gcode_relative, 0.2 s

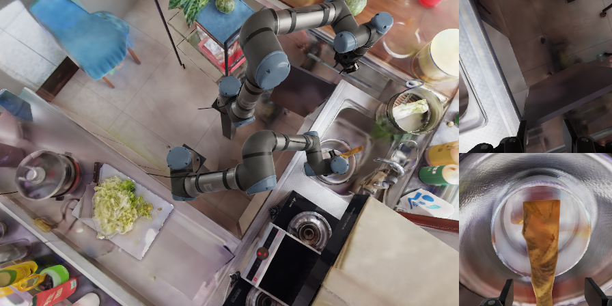R 715 276 653, 23 37 -90, -84 54 1, 72. L 410 610 887, 0 0 -100, -94 34 0, 40. Camera 281 -199 1888, -9 13 -99, 83 56 0

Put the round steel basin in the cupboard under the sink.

T1 G91 G1 X-15.6 Y-33.8 Z27.4 A-1.5 B1.4 C-0.9 S72.4
T2 G91 G1 X0.0 Y0.0 Z0.0 A0.0 B0.0 C0.0 S39.8
